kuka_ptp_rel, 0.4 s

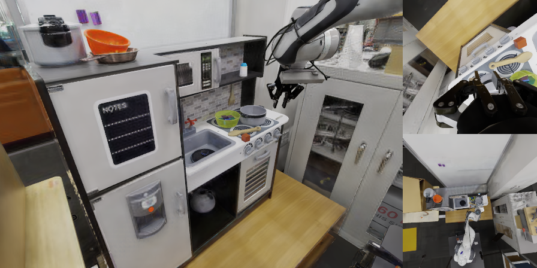R joints -11 23 -16 -102 6 137 11, 634 -311 143, 20 -12 -97, 65 76 4, 31. Camera 221 457 469, 67 -57 -48, -66 -75 -3

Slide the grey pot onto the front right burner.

PTP_REL {A1 -1.02, A2 9.33, A3 -0.52, A4 10.22, A5 0.80, A6 1.45, A7 3.89}
GRIP(31.3)
